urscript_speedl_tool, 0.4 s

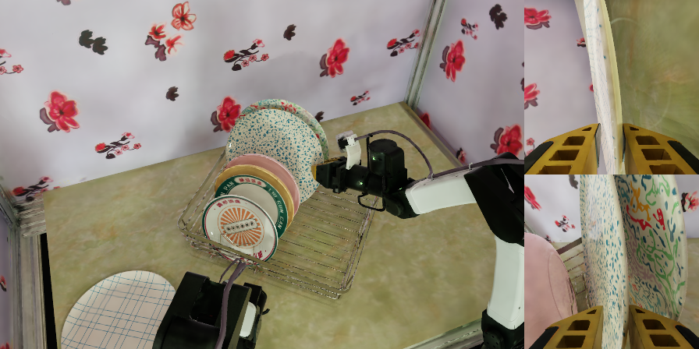R 131 818 780, -78 27 56, 62 35 70, 17. L -193 923 424, -90 37 24, 34 93 -14, 16. Camera 964, 0 73 68, 100 0 0

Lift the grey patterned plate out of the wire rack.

speedl(in_tool([0.000, -0.001, 0.000, -0.01, 0.00, 0.00]), a=5) # right
rq_move(247) # right
speedl(in_tool([-0.005, 0.006, -0.036, 0.00, 0.00, 0.00]), a=5) # left
rq_move(212) # left
